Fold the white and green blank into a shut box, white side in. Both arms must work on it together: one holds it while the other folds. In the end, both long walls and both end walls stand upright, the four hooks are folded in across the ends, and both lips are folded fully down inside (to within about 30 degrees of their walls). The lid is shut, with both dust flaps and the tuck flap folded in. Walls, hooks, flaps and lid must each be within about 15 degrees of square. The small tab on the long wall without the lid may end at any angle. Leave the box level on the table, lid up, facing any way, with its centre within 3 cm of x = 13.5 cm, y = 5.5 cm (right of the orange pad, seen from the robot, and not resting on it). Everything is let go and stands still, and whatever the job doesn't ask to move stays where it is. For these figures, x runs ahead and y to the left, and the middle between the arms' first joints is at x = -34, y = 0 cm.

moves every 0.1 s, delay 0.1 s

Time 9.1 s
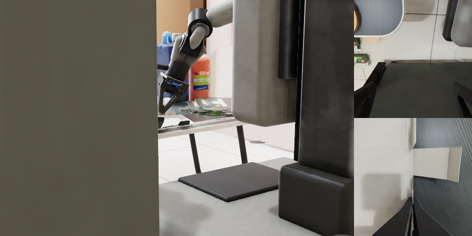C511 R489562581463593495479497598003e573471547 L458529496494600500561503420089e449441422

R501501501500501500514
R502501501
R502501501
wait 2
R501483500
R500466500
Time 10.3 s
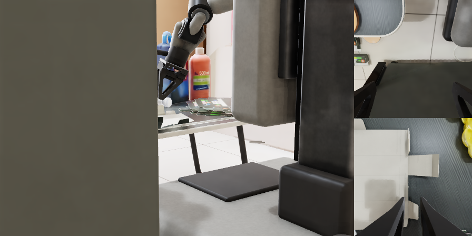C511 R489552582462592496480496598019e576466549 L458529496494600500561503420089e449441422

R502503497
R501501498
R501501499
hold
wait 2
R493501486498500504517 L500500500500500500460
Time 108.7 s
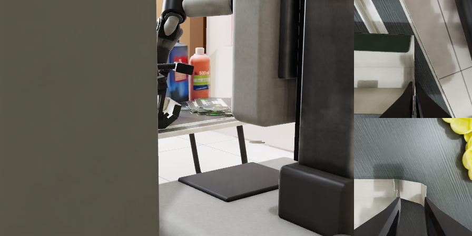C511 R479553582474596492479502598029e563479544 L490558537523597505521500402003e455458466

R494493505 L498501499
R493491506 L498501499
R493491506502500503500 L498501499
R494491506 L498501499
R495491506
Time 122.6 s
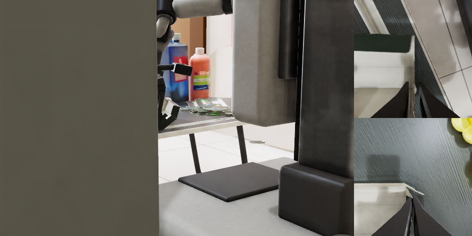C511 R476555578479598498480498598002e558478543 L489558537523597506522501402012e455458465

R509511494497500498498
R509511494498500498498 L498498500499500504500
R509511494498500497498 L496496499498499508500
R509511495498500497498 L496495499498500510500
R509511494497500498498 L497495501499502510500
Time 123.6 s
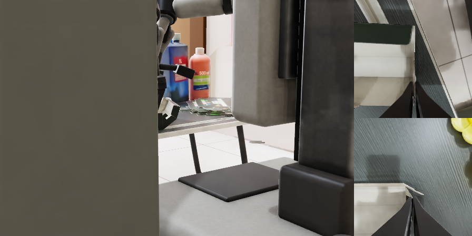C511 R476555578479598498479498598002e558478543 L486557536509600503523501403003e456456468

R509511494497500497498
R509511494497501497498
R509511494498501498522
R509511494498500498522
R508510495498500498516
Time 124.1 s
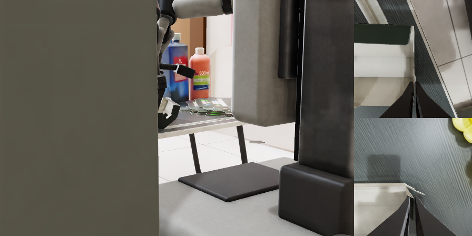C511 R477556577480598497479499598014e558478543 L486557536509600503522501403003e456456468

R502501500
R498496501
R498496501
R499497501
R500492500
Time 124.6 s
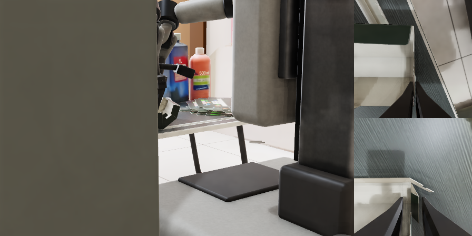C511 R479559577482598496480501598022e559479543 L486557536509600503522501403003e456456468

R502487500
R503479501
R505475501
R515474497499500504500
R524475495498500509500
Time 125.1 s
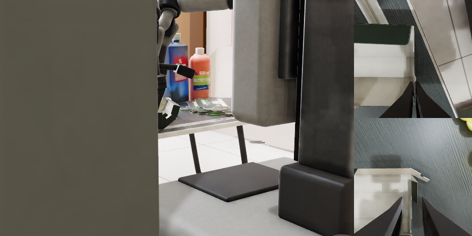C511 R480549576480598495479501598022e564476545 L486557536509600503522501403003e456456468

R522488499499502506500
R530502500499502504500
R531503491498501507500
R535503489498500508500
R534510495499501506500
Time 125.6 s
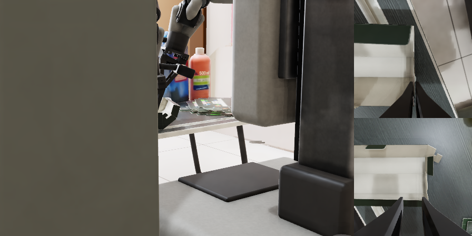C511 R492543572468594492479501598022e583477546 L486557536509600503522501403003e456456468

R528515494499501504500
R521514493499500504500
R512508495500500503500
R504509499
R498510500
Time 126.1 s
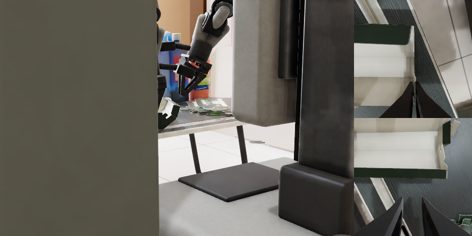C511 R504548570463592491480501598022e597479543 L486557536509600503522501403003e456456468

R495510499e497502500
R496510499
R497508498
R495504500
R496505500
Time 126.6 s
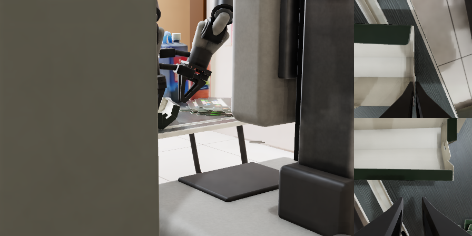C511 R503552569462592491480502598022e596480543 L486557536509600503522501403003e456456468

R496506500
R496507499
R497506498
R498504499
R498502500
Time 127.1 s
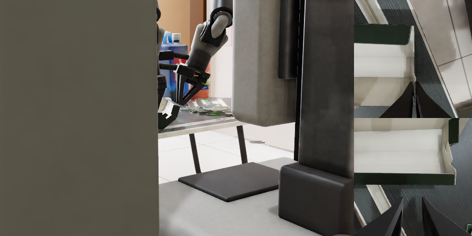C511 R502554569462592490480502598022e596481543 L486557536509600503522501403003e456456468

R498501500
R499501500
R498501500
hold
hold
hold
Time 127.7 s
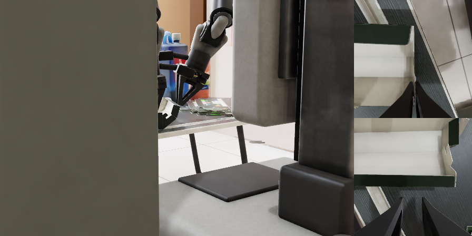C511 R502554569461592491480501598022e595481543 L486557536509600503522501403003e456456468

hold
R493501500500499500500
R485502499500498500500
R484498497
R486491497
R492491499
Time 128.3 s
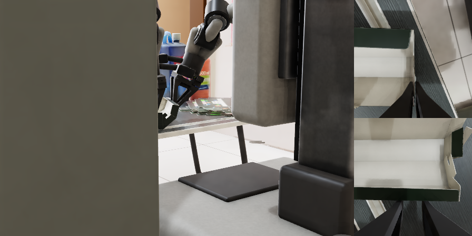C511 R497555568461592491479501598022e592483543 L486557536509600503522501403003e456456468

R494493499
R494494498
R493494498
R496496499
R499498499
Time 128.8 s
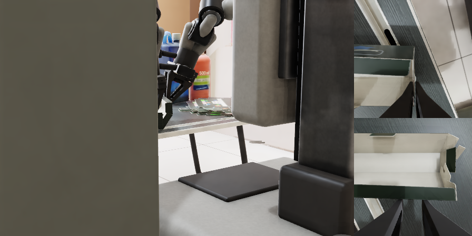C511 R494552568460591491478500598022e589482544 L486557536509600503522501403003e456456468

R505488501499500497500
R508476502500500495500
R497469504501500491489
R486471502501500487489
R473481497499499486494
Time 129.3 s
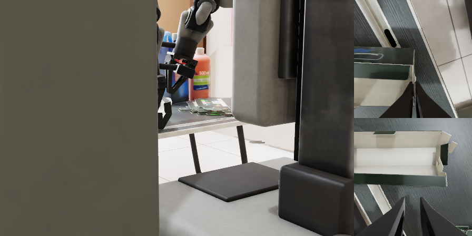C511 R495546569471595491479502598015e585477546 L486557536509600503522501403003e456456468

R470488498499499488500
R473493498500500490500
R480498497500500492500
R484501497500499493500
R489502498500500493500
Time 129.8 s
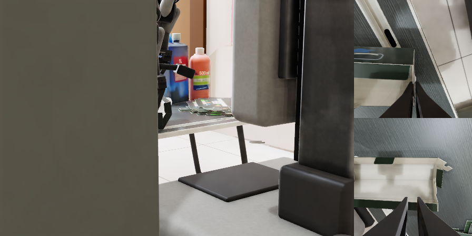C511 R484544568489599491479506597011e563469547 L486557536509600503522501403003e456456468

R491502499499500494500
R491500498499500496500
R494499498
R497500498
R500502499
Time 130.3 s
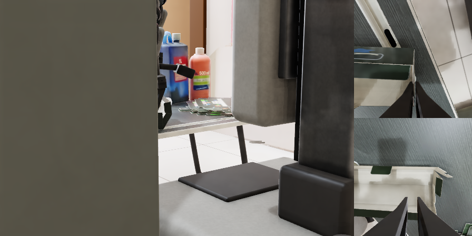C511 R480545568497600491479508598011e554467544 L486557536509600503522501403003e456456468

R501505500e497497499
R499505500e496498499
R500503499
R498499498
R498498499
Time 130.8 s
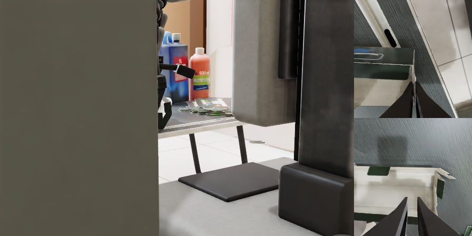C511 R481548568498600491479508597011e552467544 L486557536509600503522501403003e456456468

R499498500
R498498499
R498498499
R499498500
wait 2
R499506499501500495500
R498512498502499490500
R496520496502498492500
R495524496
R499527498 L500500500500500500516
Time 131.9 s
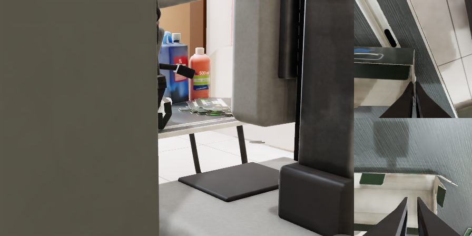C511 R479552568506600494479508597011e545467540 L486557536509600503522501403003e456456468

R504530500 L500500500500500500516
R502521500 L499492500500500500513
R499513498 L500485500
R498508499 L499480500502499499500
R499506500 L495480499504498497500
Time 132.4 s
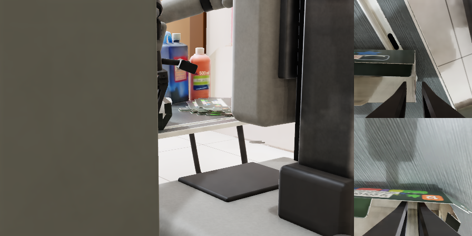C511 R480563567506600493479508597011e543473537 L488553537510599504520502402018e456454468

R501507501 L489489510507498495500
R500507501 L486496522509499493500
R500504501 L488510516507498494500
R502504499 L492521504504498497500
R502504499 L495524497501499498490
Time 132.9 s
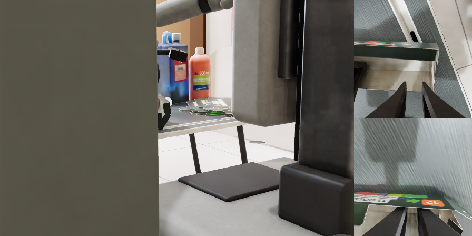C511 R479564568506600494479508597011e541473536 L484551543518597514522510403018e454454464

R502504499 L495521497500500499490
R502504499 L494514498
R502503499 L496507500
R502504499 L496505500
R502504499 L494506499
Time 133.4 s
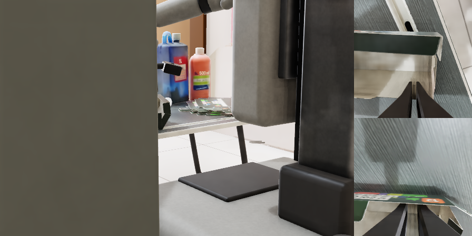C511 R479564568506600494479507597011e541473536 L481558541518597514522510403005e454458464

R502503499 L494508498
R502504499 L494508498
R502504499 L494508499
R503504499 L495508499
R503504499 L496508500
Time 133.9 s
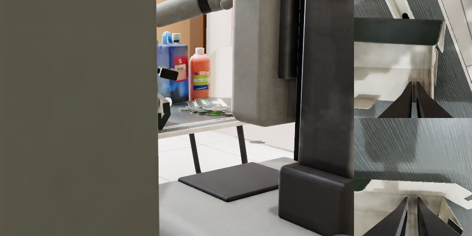C511 R479564568506600494479507597011e541473536 L479561540518597514522510403005e454459463

R502503499 L497507500
R502503498 L498505501
R501503498 L500504501
R502503499 L500504501
R502503499 L500505501
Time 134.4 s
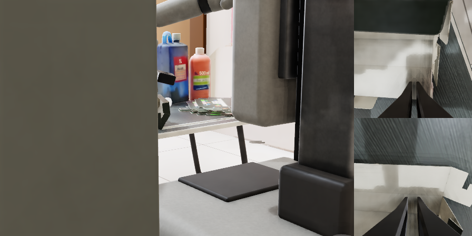C511 R479564568506600494479507597011e541473536 L478563540518597514522510403005e454461463

R502503499 L501505501
R501503499 L501505502
R501503498 L501505502
R502503499 L501505501
R502503499 L501504500
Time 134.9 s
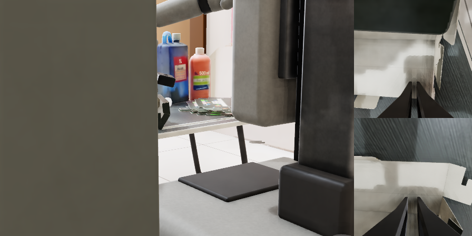C511 R479564568506600494479507597011e542473537 L477564540518597514522510403005e454462464

R502503499 L501504500
R501503498 L501504500
R501503498 L501504500
R501503498 L501504500
R502503499 L501504500
R502503499 L501504500
R502492499 L501504500
R501480499 L501504500
R501466502500501503500 L501504500
R498455506501502506500 L501504499
R500468516503503506500 L501504499
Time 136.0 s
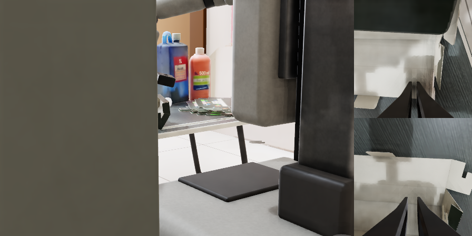C511 R478556566502600493477508597011e545471539 L477564541518597514522510403005e454462464

R500484524505502505500 L501504499
R500496525504502504524 L501503499
R499501521502500503524 L501503499
R499502516501500502514 L501503500
R499505506 L501503500
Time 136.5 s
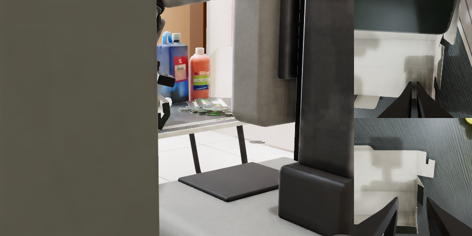C511 R478551576495600497479501598034e550469542 L477564541518597514522510403005e454462464

R497507500 L501503499
R498508499 L500503499
R499506501 L501503499
R499504502 L500503499
R498503502 L500503499
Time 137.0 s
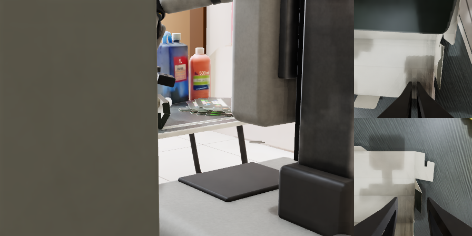C511 R478555576494600497479502598035e549470542 L478564541518597515522511403005e454462464

R499504502 L501503499
R499504501 L501503499
R499503501 L501503499
R499500502 L500503499
R498498502 L500503499
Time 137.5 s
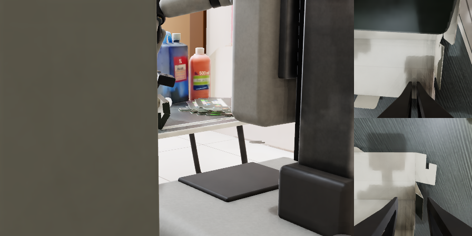C511 R478557576494600497479502598035e548472541 L478564541518597515522511403005e454462464

R498497502 L501503499
R499497502 L500503499
R499497503 L500503499
R499498502 L501503499
L501503498
L500503499
L501503499
L500503499
R500503501 L501503499
R499506503 L500503498
R499504502 L501503499
R499502499 L501503499
R500501498500500500470 L500503499
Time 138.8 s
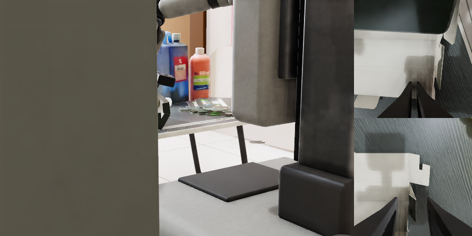C511 R478558578494600498480501598035e547472541 L478564541518597515522511403005e454462464

R499501498500500500470 L501503499
R501502498500500500483 L500503499
R501501498 L501503498
R501501498 L501503497
L501503498
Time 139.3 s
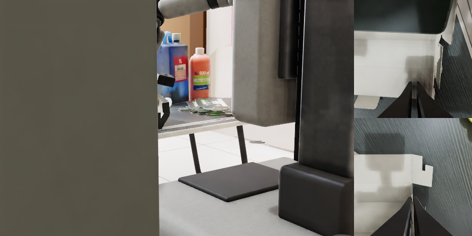C511 R477558577493600498479500598003e547472540 L477564541518597515522511403005e454462464

L501503498
L501503498
L501503497
L501503497
L501503498
L501503497
L501503497
R501500501500500499523 L501503497
R500500501500500499523 L501503497
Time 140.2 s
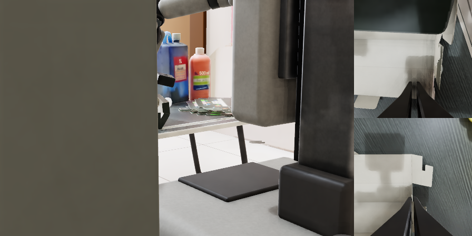C511 R477558577493600498479500598007e547472541 L477564541518597515523511403005e454462464

R499501499499500500514 L501503498
R497500497 L501503497
R497499497 L501503497
R498499498 L501503497
R499500499 L501503497
R498495499 L501503497
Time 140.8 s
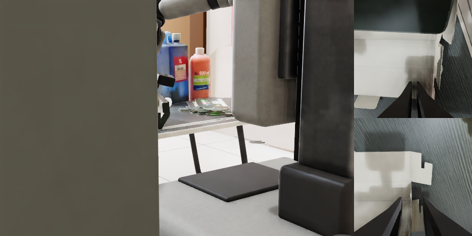C511 R478558578494600498480500598025e547472540 L477564541518597515523511403005e454462464

R498490499 L501503497
R494484499 L501503497
R492481499500500502500 L501503497
R487492499496501504540 L501503497
R484502498494501506540 L501503497
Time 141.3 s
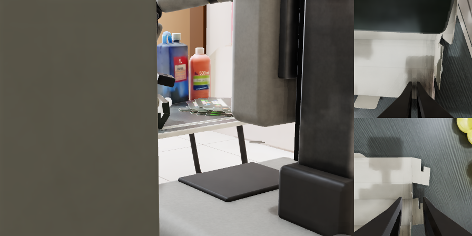C511 R474553577492600497479501598032e547470541 L477564541518597515523511403005e454462464

R487507498494500505527 L501503497
R492511496497499502507 L501503497
R495511497 L501503497
R497510499 L501503497
R498508500 L501503497
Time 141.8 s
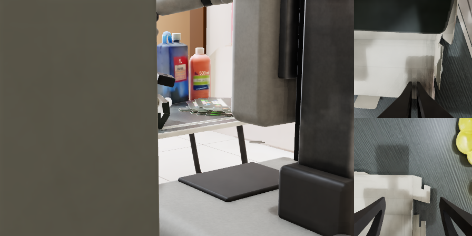C511 R470556576487599491479506598065e543471539 L477564541518597515523511403005e454462464

R499507500 L501503497
R499506500 L501503497
R500506501 L501503497
R500507502 L501503497
R500506502 L501503497
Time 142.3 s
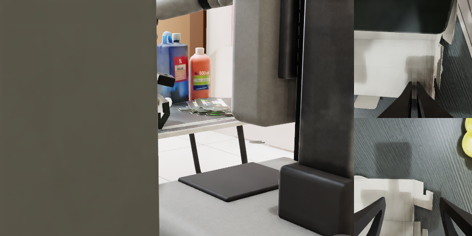C511 R469559576487599490479507598065e541472537 L477564541518597515523511403005e454462464

R500503502 L501503497
R499501502 L501503497
R499500502 L501503498
R500501502 L501503497
R499500502 L501503497
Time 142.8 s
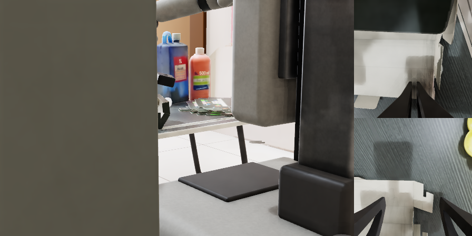C511 R469560576487599490479507598065e540472537 L477564541518597515523511403005e454462464

L501503497
L501503497
L501503497
L501503497
R500504500500500500488 L501503497
R499507500500500500488 L501503497
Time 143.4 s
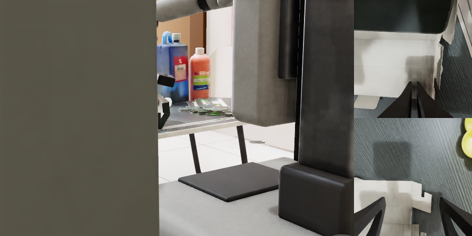C511 R469560576487599491479506598062e540473537 L477564541518597515523511403005e454462464

R500509499500500500494 L501503497
R499507498 L501503497
R500503497 L501503497
R501500496 L501503497
R501496495 L501503497
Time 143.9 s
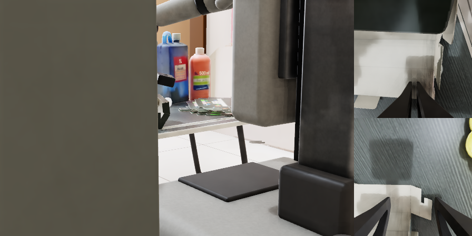C511 R469562576486599492479505598053e539474536 L477564541518597515523511403005e454462464

R504496495 L501503498
R504495496 L501503497
R505495495501501500500 L501503497
R503496497503500500500 L501503497
R503498501504500500500 L501503497
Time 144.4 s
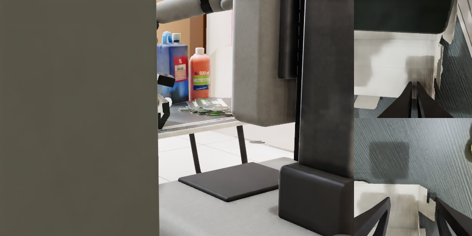C511 R468560573485599493478503597053e543475538 L477564541518597515523511403005e454462464

R503500503505501500486 L501503497
R503501503506501500486 L501503497
R503503501506501501477 L501503497
R503503500506501501485 L501503497
R505505499504501500478 L501503497
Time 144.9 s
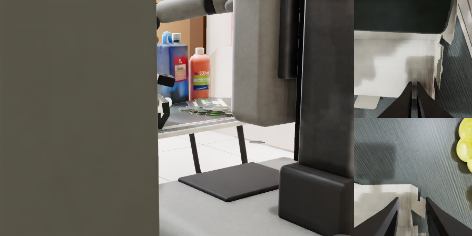C511 R468559576482598505478491597027e546476539 L477564541518597515523511403005e454462464

R504505497502500499487 L501503497
R504504497500501499489 L501503497
R503502498 L501503497
R503501498 L501503497
R503501499 L501503497
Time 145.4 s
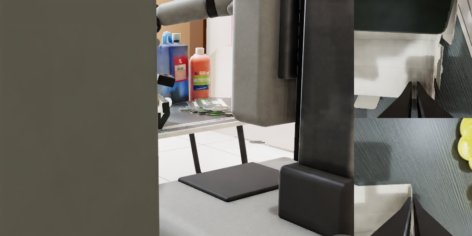C511 R468560575482598508478488597003e548478539 L477564541518597515523511403005e454462464

R503501499 L501503497
R502501500 L501503497
R502501500 L501503497
L501503497
L501503497
L501503497
R501501500500500499524 L501503497
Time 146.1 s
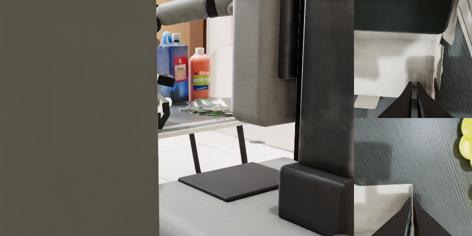C511 R469560575482598508479488597002e548478539 L477564541518597515523511403005e454462464

R501500500500500500524 L501503497
R499499500500499500514 L501503497
L501503497
R498499499 L501503497
L501503497
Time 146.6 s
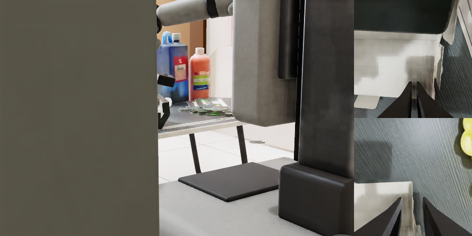C511 R470561575483598508479488597024e548477539 L477564541518597515523511403005e454462464

L501503497
R499491499499500500500 L501503497
R499482499498500500500 L501503497
R505474502496500500500 L501503497
R513472507494500499500 L501503497
R520483511495501497540 L501503497
R519492510497501497540 L501503497
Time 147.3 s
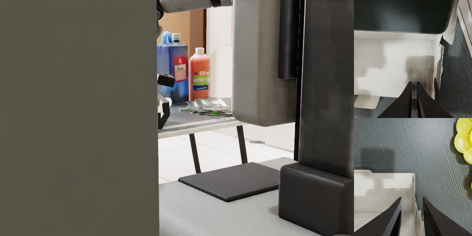C511 R471552575484599501478495597031e551473542 L477564541518597515523511403005e454462464

R515498506497501498533 L501503497
R512499503497501498513 L501503497
R510498503497500499505 L501503497
R505497503 L501503497
R502500502 L501503497
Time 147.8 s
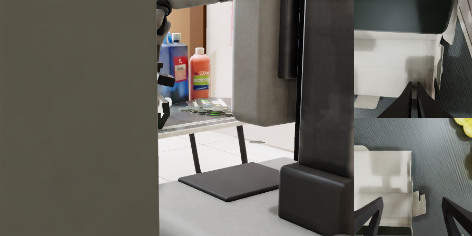C511 R478551578487599497479501598071e554470544 L477564541518597515523511403005e454462464

R501503500 L501503497
R502504500 L501503497
R503504502 L501503497
R504506501 L501503497
R502504501 L501503497
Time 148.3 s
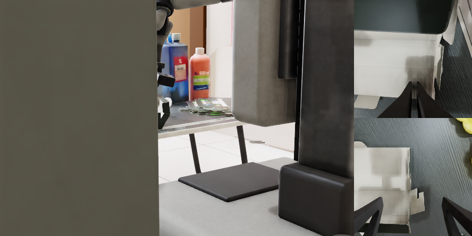C511 R479551578487599496479501598071e555470544 L477564541518597515523511403005e454462464

R500502501 L501503497
L501503497
L501503497
L501503497
L501503497
L501503497
L501503497
